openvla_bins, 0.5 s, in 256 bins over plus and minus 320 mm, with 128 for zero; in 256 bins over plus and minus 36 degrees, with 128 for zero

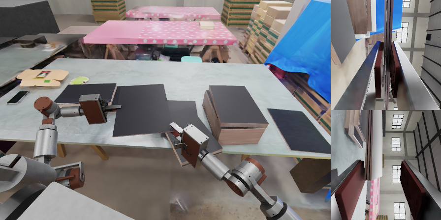R 33 79 656, -61 -51 60, -1 -76 -65, 34. L -229 -9 773, 99 -8 10, 0 -76 -65, 6. Base. Head 21 41. Camera 776, 0 -76 -65

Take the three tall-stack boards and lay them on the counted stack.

141 139 113 129 127 128 104 118 126 133 128 111 113 0 128 128 128 128 128
